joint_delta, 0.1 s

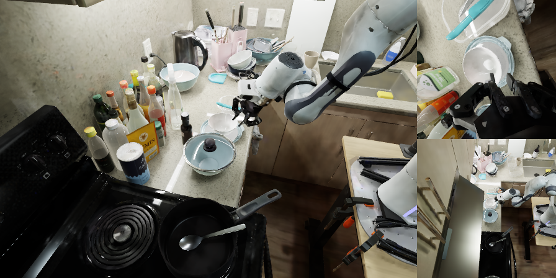R joints 3 15 -16 -135 -23 177 -53, 604 -126 106, 41 -20 -89, -81 37 -46, 31. Camera 511 591 686, 21 -69 -69, -96 -29 0

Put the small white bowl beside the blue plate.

R523351465397441452527541
